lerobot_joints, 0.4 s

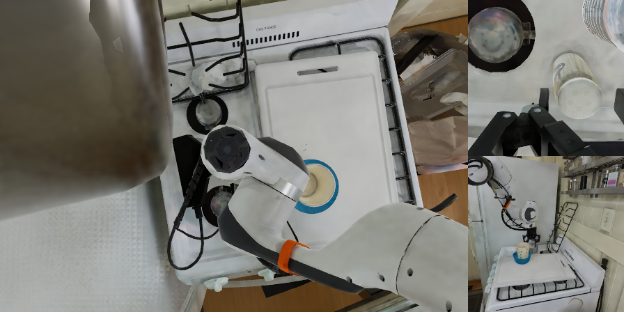R joints -7 28 34 -112 -20 133 137, 556 253 93, -2 -1 -100, 98 -18 -1, 60. Camera 507 261 1095, 6 -2 -100, -38 -92 -1
{"j1.pos": -7.0, "j2.pos": 27.5, "j3.pos": 33.5, "j4.pos": -112.4, "j5.pos": -20.0, "j6.pos": 132.8, "j7.pos": 136.9, "grip.pos": 69}

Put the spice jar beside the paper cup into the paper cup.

{"j1.pos": -7.1, "j2.pos": 26.8, "j3.pos": 33.4, "j4.pos": -114.0, "j5.pos": -20.0, "j6.pos": 134.9, "j7.pos": 137.1, "grip.pos": 68}
